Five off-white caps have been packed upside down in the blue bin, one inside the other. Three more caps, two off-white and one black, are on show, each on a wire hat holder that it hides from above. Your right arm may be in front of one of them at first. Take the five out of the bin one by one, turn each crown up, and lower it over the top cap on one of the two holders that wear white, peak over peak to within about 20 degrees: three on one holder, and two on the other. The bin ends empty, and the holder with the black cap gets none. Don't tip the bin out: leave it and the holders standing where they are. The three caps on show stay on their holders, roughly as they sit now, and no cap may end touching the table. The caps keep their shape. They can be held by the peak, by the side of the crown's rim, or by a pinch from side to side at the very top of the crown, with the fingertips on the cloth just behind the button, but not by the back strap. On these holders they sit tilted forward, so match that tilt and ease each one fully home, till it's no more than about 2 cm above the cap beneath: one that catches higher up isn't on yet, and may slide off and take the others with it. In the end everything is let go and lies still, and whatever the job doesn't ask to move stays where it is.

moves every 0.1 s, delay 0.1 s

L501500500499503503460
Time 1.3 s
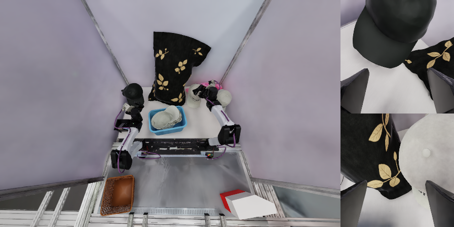C561 R558673407473526593585552510084 L414682378453511587573450546083

L501499500498505507460
L506498497497510513460
L510495494496514518475
L518490489496517521480
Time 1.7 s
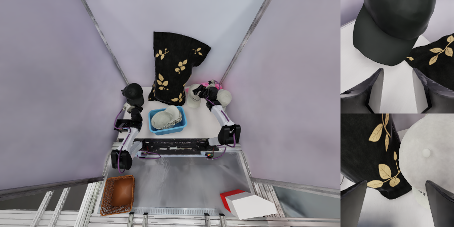C561 R558673407473526593585552510084 L415683377457512589578456544035

L523486486496518522491
L531487482495518523500
L539491479493519524500
L542493476492518524500
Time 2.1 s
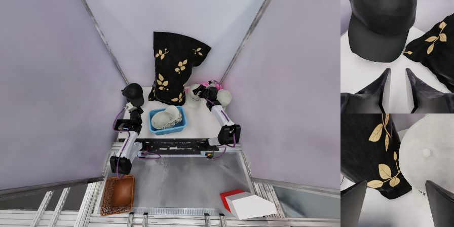C561 R558673407473526593585552510084 L422679373470507595591472531021

L538493474492515523500
L525493478494509519500
L522487479496507518500
L522481478497506517500
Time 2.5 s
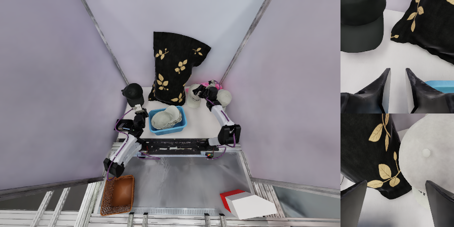C561 R558673407473526593585552510084 L437680366488511599599492513021

L525478478498506515500
L525477476499505515500
L522479476499504515500
L522481476498503515500
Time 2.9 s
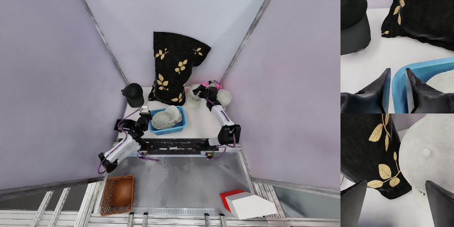C561 R558673407473526593585552510084 L449677359500513599600506499021

L523480477498503515500
L523482478498503516500
L525484477498503516500
L512486484499500511500
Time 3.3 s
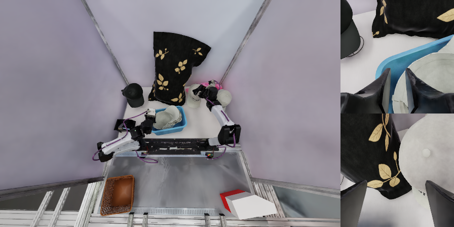C561 R558673407473526593585552510084 L461673351510516598597520487021

L513485484499500510500
L516486483499501509500
L525481478499504510500
L518484484500502506500
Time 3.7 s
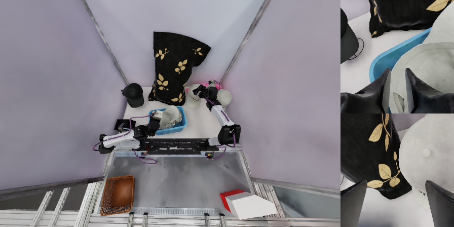C561 R558673407473526593585552510084 L470671345514521597592533479021

L516487485499501508500
L517487484499502509500
L528482479499505510500
L532483478499507511500
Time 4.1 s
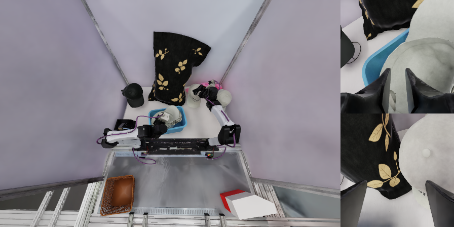C561 R558673407473526593585552510084 L479669340519525595587541471021

L530485479499507513500
L526485481499506512500
L529485481499508513500
L530487481498509514500
